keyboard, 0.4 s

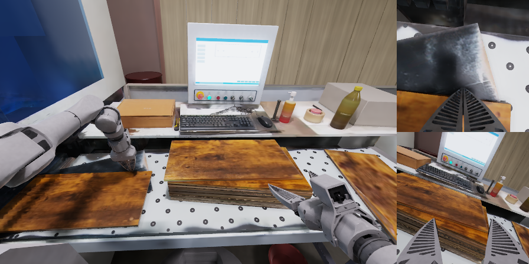R 292 395 348, 2 38 93, 94 -33 11, 119. L -340 590 597, -4 98 21, 98 0 17, 0. Base. Camera 615, 0 52 85, 100 0 0

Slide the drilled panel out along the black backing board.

R> x1 B -17 -10 0.0
